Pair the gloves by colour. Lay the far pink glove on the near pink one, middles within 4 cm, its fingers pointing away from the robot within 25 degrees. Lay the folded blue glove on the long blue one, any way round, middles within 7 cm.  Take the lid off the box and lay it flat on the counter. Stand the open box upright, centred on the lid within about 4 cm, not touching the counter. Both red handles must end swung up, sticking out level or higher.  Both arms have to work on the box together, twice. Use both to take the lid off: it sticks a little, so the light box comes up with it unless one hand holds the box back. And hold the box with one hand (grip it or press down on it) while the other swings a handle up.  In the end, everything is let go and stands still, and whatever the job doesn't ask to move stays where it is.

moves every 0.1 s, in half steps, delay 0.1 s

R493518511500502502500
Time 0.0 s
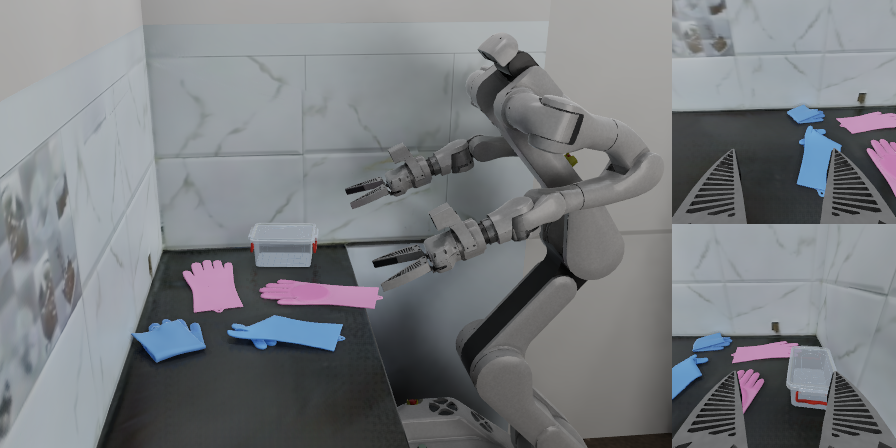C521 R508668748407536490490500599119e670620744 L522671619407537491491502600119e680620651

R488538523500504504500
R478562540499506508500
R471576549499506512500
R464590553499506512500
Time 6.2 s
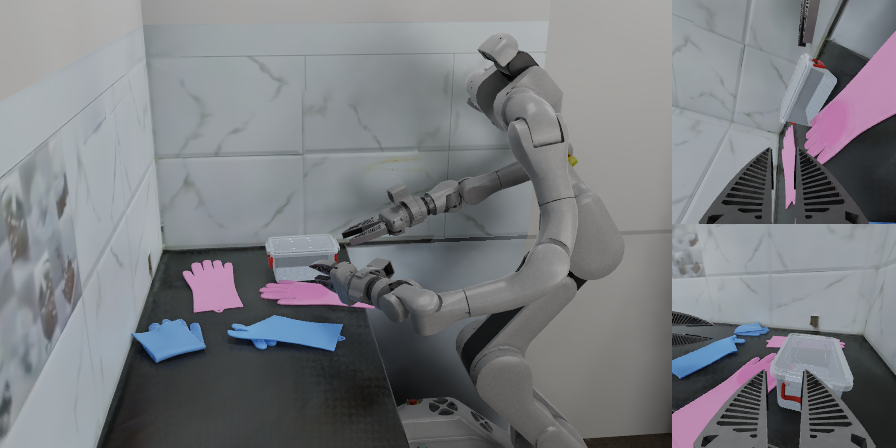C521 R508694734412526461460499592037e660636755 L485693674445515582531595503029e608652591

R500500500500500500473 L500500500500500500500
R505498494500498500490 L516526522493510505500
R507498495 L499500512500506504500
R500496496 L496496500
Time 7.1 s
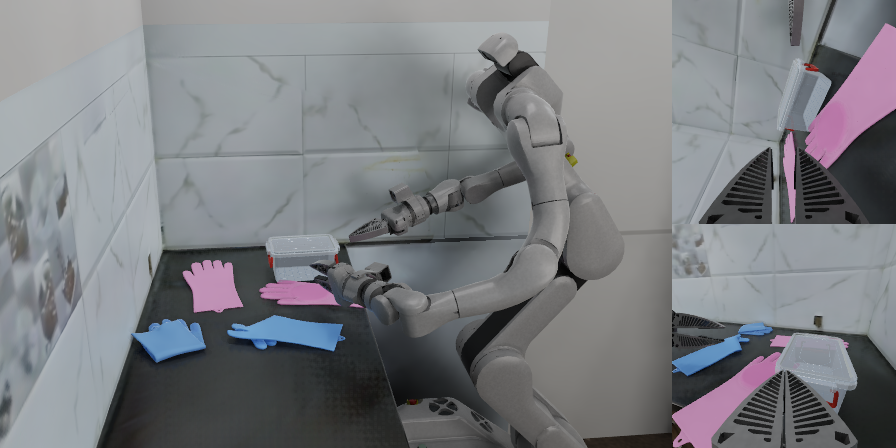C521 R509694734411526462460499592007e661635755 L485694676448515584528596500029e603652592

R516568536498526498540
R518570542498530500540
R513556531498524502540
R508538521498518502540
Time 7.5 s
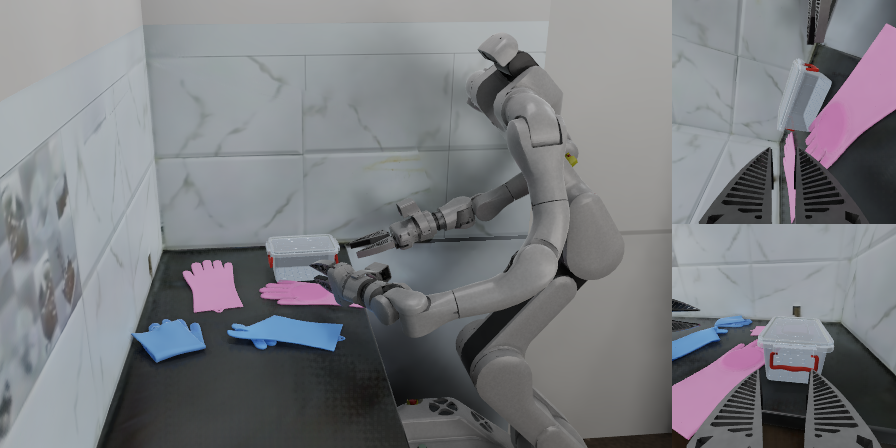C521 R513707741406526477476499597071e661635746 L485694676448515584528596501029e602652592

R501518510500510502540
R498506500500502500527
R496500498498500500511
hold
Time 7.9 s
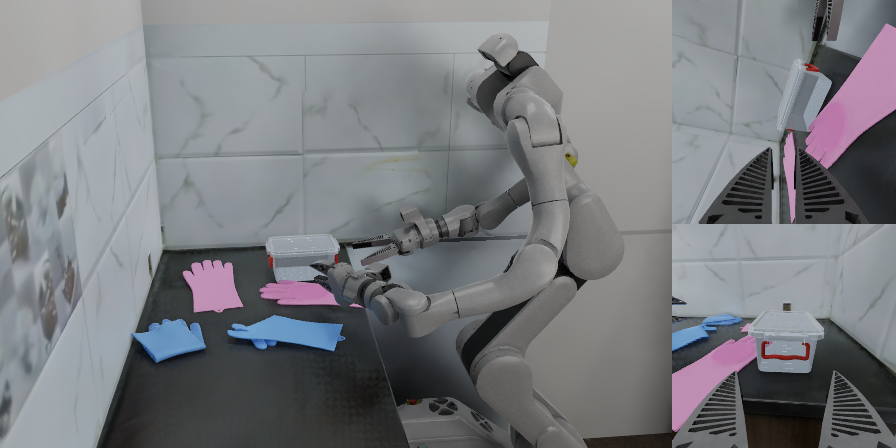C521 R514710743405526483482499598118e660636743 L485694676448515584528596501029e602652592

hold
hold
hold
hold
hold
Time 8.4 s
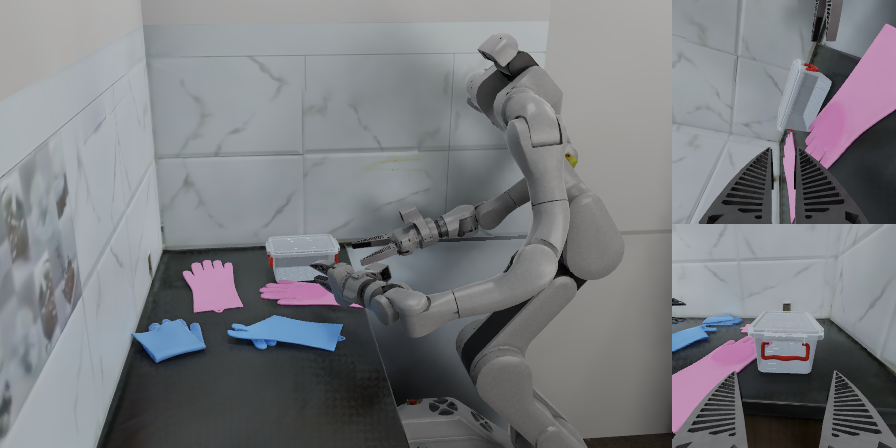C521 R514710743405525483482500598119e659636743 L485694676448515584528596501029e602652592

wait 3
R480508496
R461518492496500500500
R441522490
R431522487494498501500
R439514490
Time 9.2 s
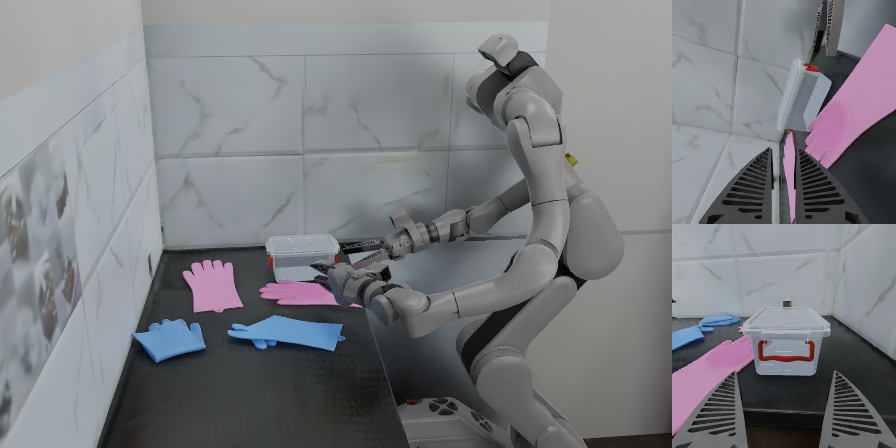C521 R505714741405526482482503598119e654642743 L485694676448515584528596501029e602652592

R448508493
R458504494
R462502494
R466502497
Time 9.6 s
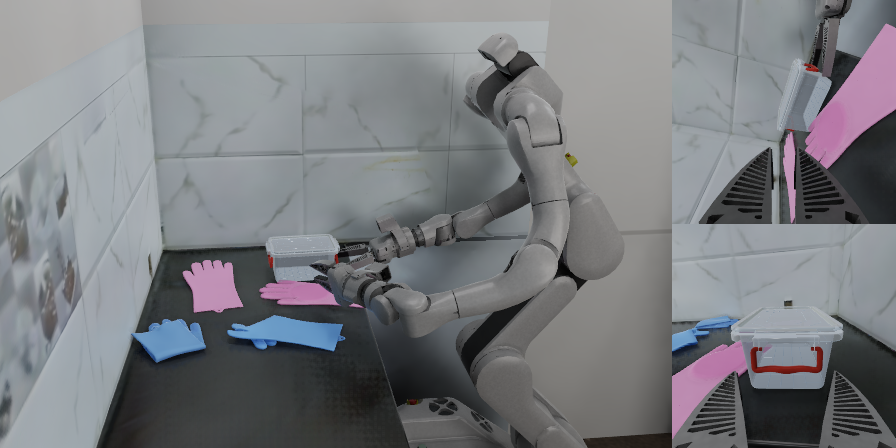C521 R496716739405525480481505598119e647649743 L485694676448515584528596501029e602652592

R468504497
R482502500
R494500501
hold
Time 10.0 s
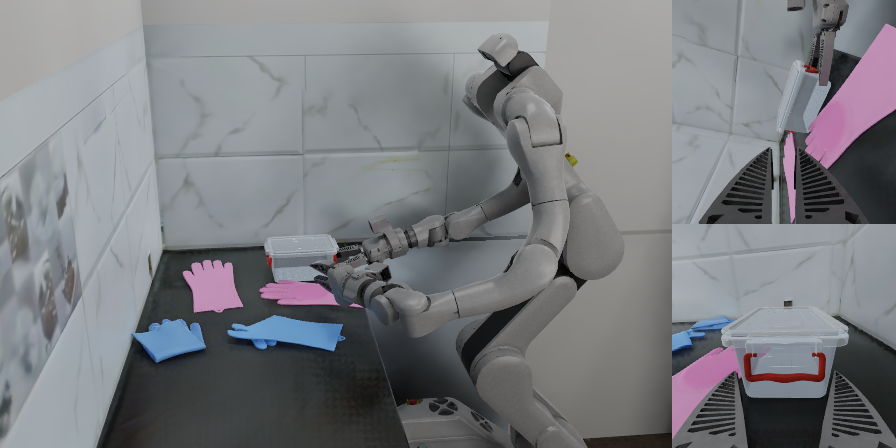C521 R491716738405525480481505598119e644651742 L485694676448515584528596501029e602652592

hold
R500500502502500500460
R500500502502500500460
R500500500500500500460
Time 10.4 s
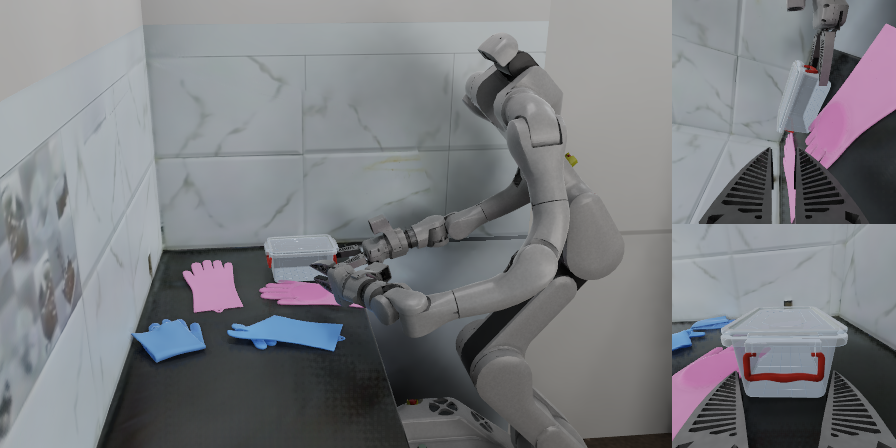C521 R491717739405525480481504598116e644651742 L485694676448515584528596501029e602652592

R500500500500502500460
R500500500500502500460
hold
hold
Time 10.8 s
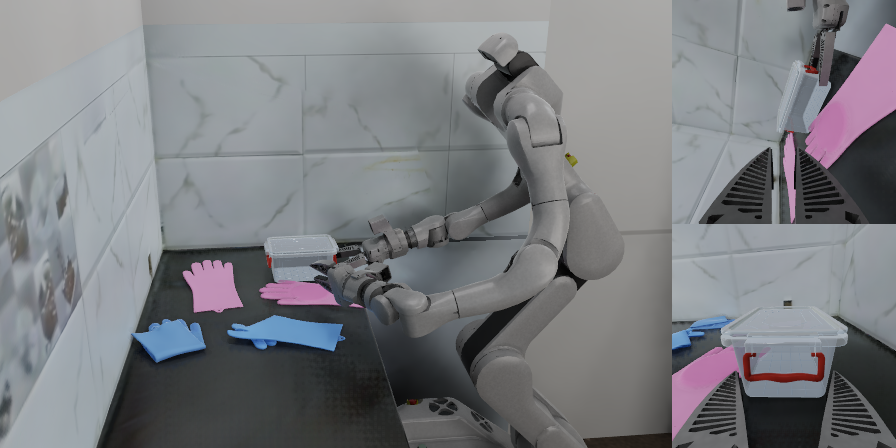C521 R491717739405525481481504598116e644651742 L485694676448515584528596501029e602652592

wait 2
R500492500502500500490
R500482500504500498490
R502478500
R502478498504500500490
R502480498
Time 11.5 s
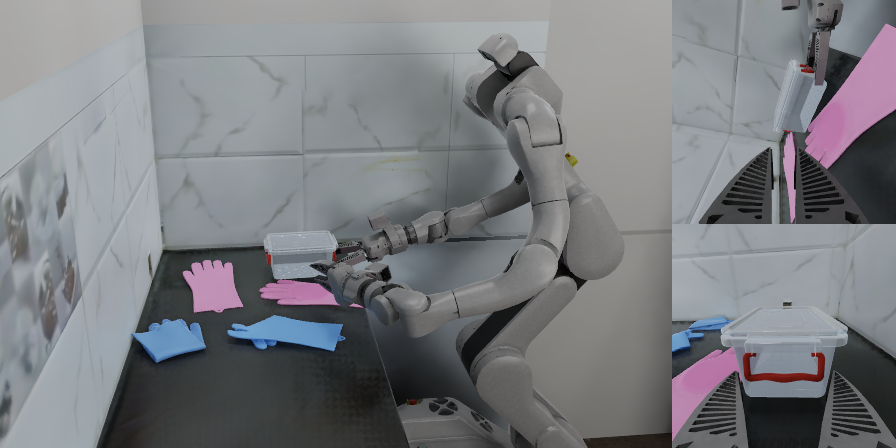C521 R491713739405526482482502598116e646650742 L485694676448515584528596501029e602652592

R502480498504500500490
R502490500
R502496498
hold
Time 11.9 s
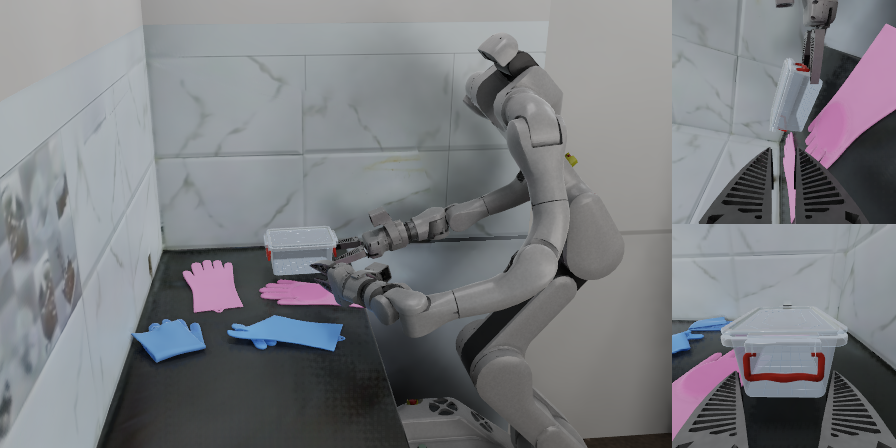C521 R491710739405526483482499598116e647649742 L485694676448515584528596501029e602652592

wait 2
R517486494500494500490 L499500510497504506500
R533472487500488500490 L498502518495508510500
R544464486500484500490 L493502525495512514500
R548462487500484498490 L491502531494514516500
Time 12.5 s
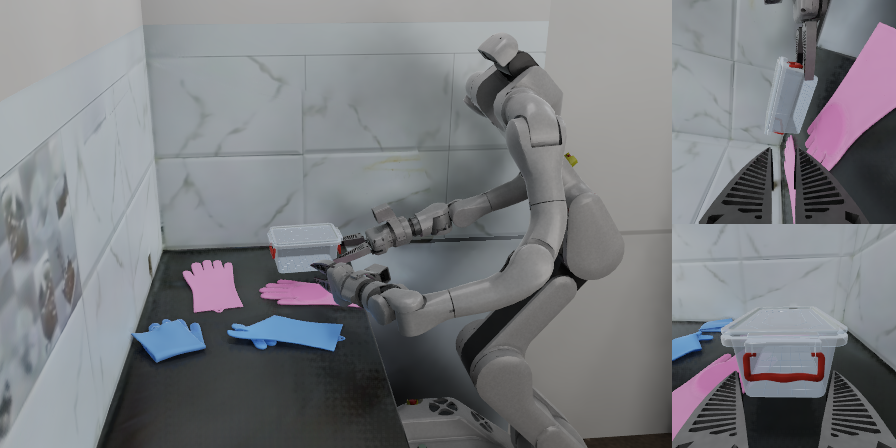C521 R495706737406525478477499597116e651646745 L486695679451514586523597497029e599652592

R548462487500484498490 L487498533494516517500e441480488
R550462487500482500490 L487498531492516517500e439474486
R550462485500482500490 L479498512490510515500
R548458485500484500490 L483496512495508514500
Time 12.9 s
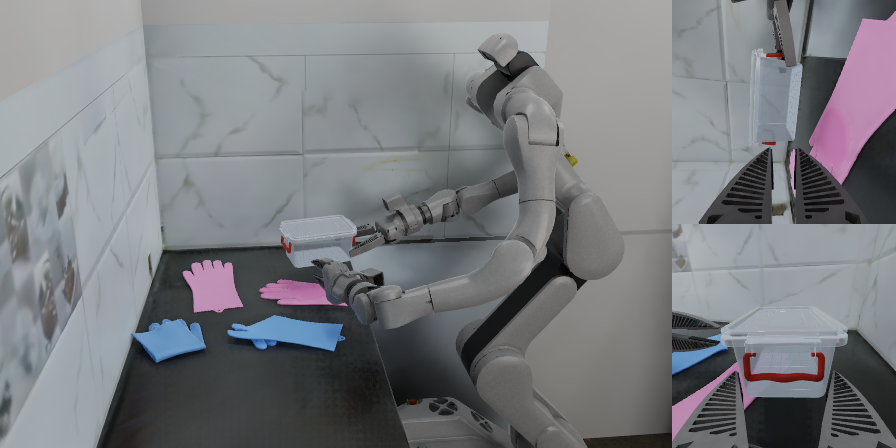C521 R504699734409526467465499594116e658639750 L485696687460514591512599490029e589649591

R539464488500486500490 L489500513497506510500
R531472489500488500490 L489498509497504508500
R517482494500494502490 L491498505e485488492
R504490498 L494498499e491490493
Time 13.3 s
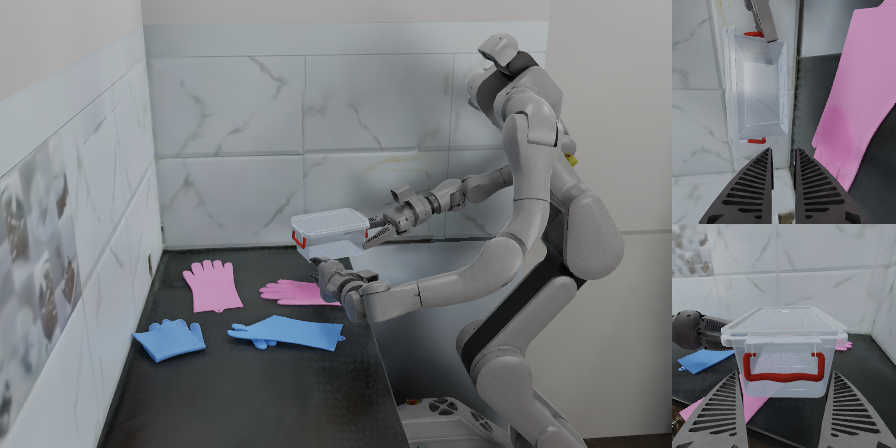C521 R511693731413527459457499590116e662633755 L484697690464514592505599487030e583648591

R500494500 L491494491
L494494495
L494494497
L494494497
L496496498
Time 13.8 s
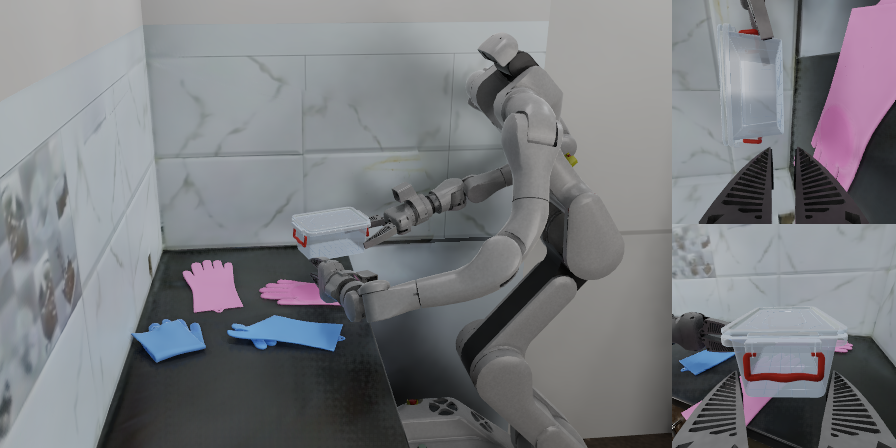C521 R511692731413526459457499590116e662633755 L483697690463514592505599487030e582647591

hold
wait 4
L494502519
L488506537500504500500
L482510556
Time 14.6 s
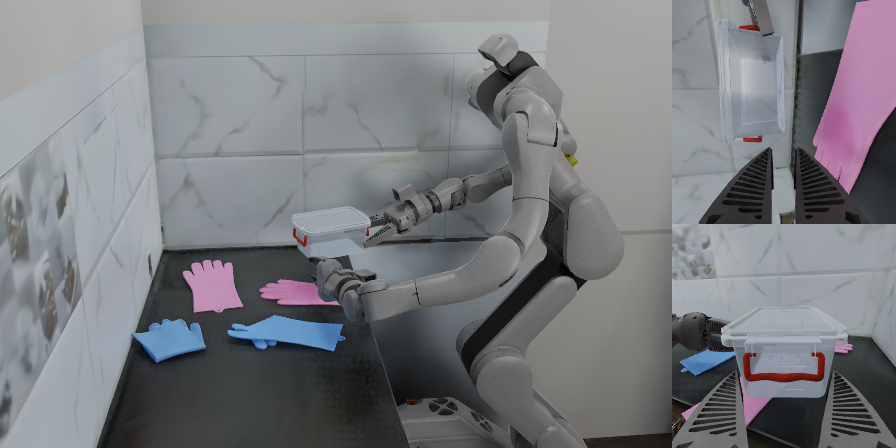C521 R511692731413526459457499590116e662633755 L482696691463513592504599487030e581647592

L476508562498504502500
L478506558
L481504550
L486506541
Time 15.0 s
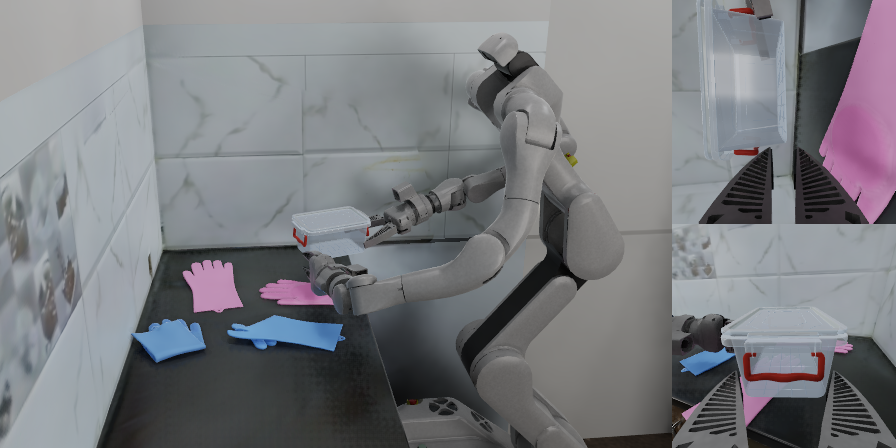C521 R511692731413526459457499590116e662633755 L478697703465513593504599487030e575649597

L491506533
L496496518
L501488508
L496484502
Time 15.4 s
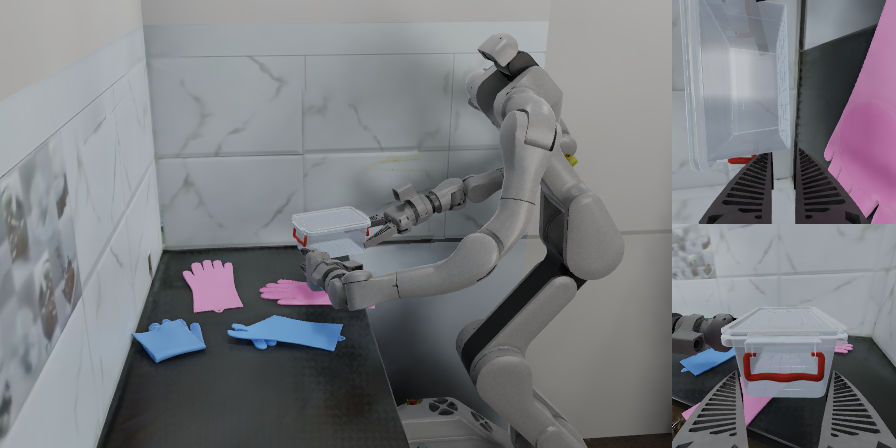C521 R511692731413526459457499590116e662633755 L475697707465514593503599487030e573649600

L492490497e485488492
L486486495e481484492
L481484490
L484482494
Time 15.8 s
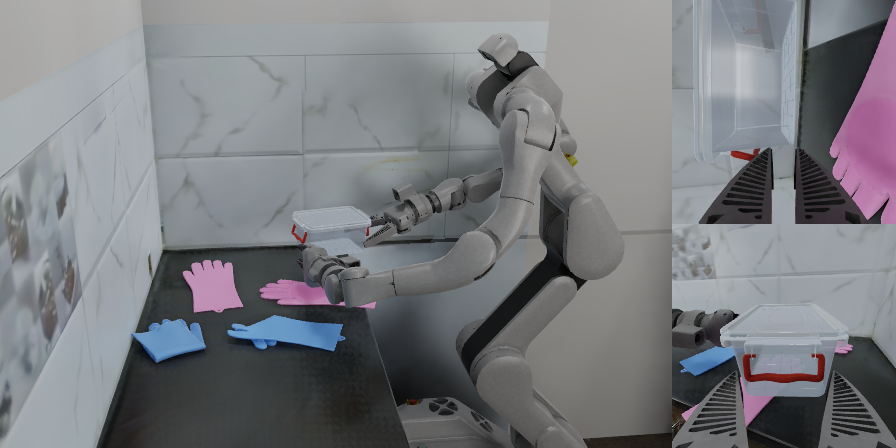C521 R511692731413526459457499590116e662633755 L473694707465514593504599487030e571648599

L490478497
L492466497
L496458500
L502452500
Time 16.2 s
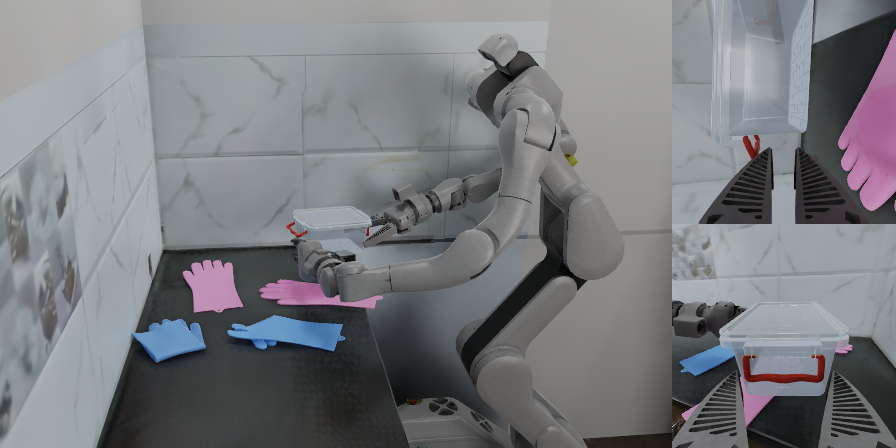C521 R511692731413526459457499590116e662633755 L471689705465514592504599487030e570647599

L504452500
L513466489
L518476480e513488471
L526490460e520482462
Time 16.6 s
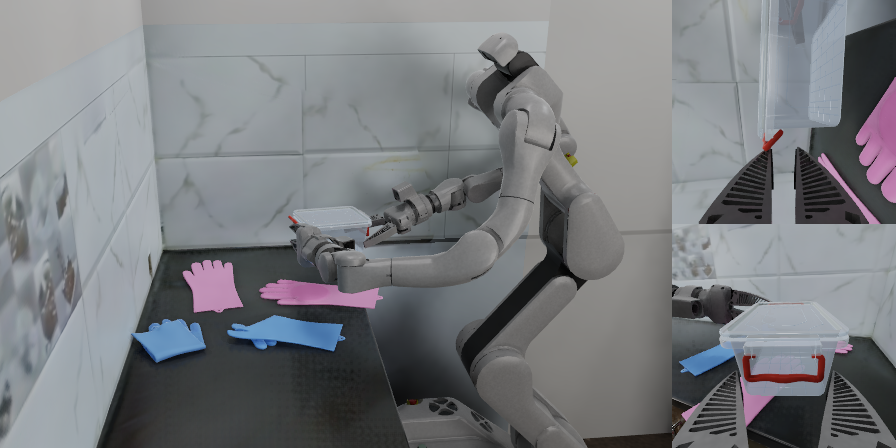C521 R511692731413526459457499590116e662633755 L471678704465513593503599488030e573646596

L528496441
L543496450
L556498467
L573502491
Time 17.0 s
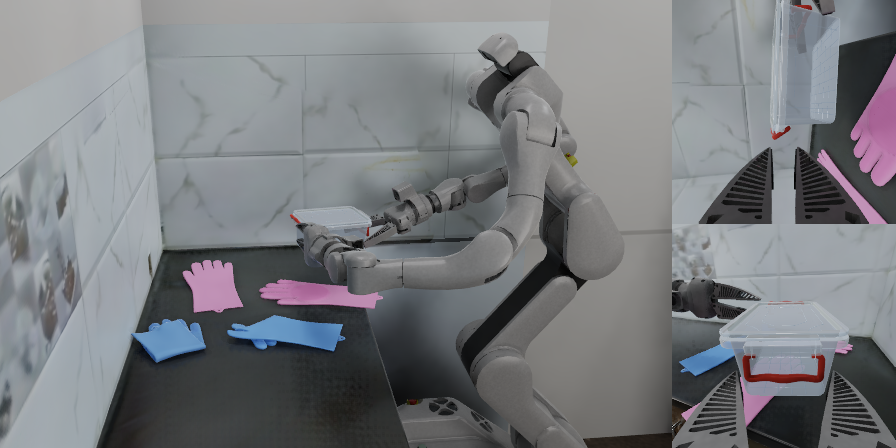C521 R511692731413526459457499590116e662633755 L476674694464513593503599487030e579643588

L586500509e573498471
L606500525e593502473
L619500532498498498500
L622504549500498496500
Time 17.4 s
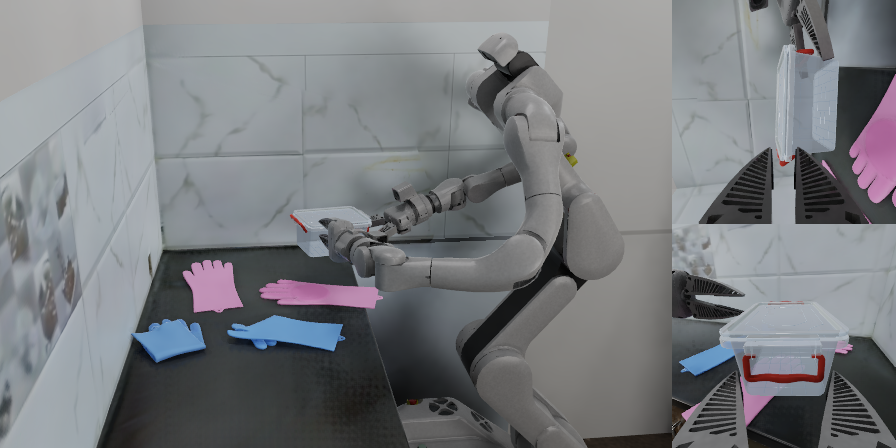C521 R511692731413526459457499590116e662633755 L493671696464513592502599487030e594643583

L617506558501496494500
L595506552498496496500
L580508544498496496500
L555506532
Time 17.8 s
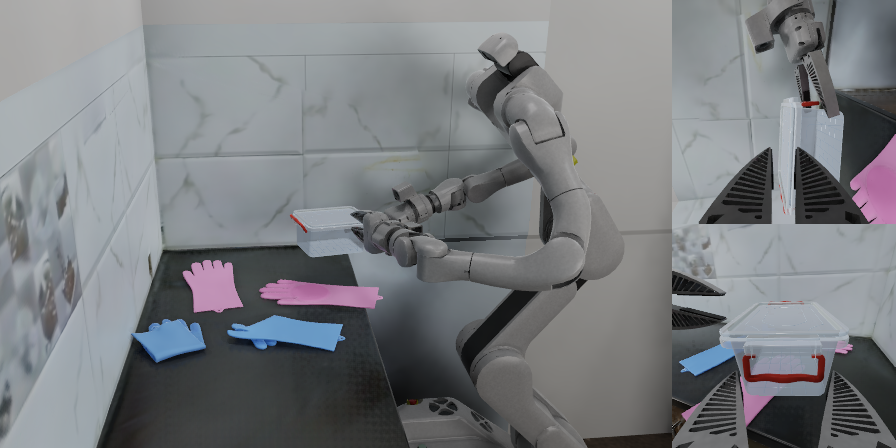C521 R511692731413526459457499590116e662633755 L513670705462513591504599487030e613645584

L542506522
L521506510
L510506505
L502506500
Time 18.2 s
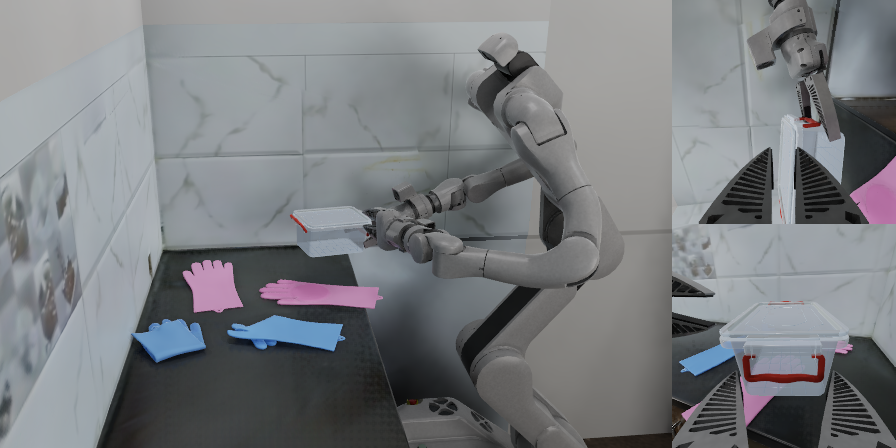C521 R511692731413526459457499590116e662633755 L519670709461513591505599488030e620645585

L502506500
L502506500
L502506500
L502504500
hold
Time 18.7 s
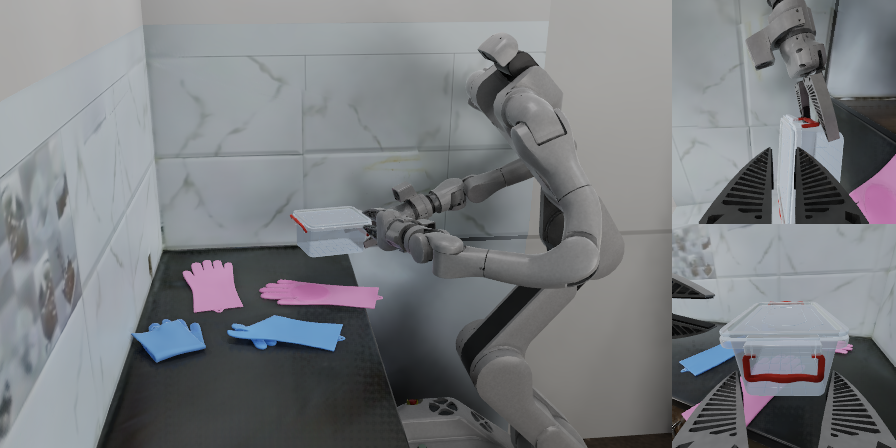C521 R511692731413526459457499590116e662633755 L519670709461514591505599487030e620645585

hold
L495502512
L492502523
L485500527
L483500524
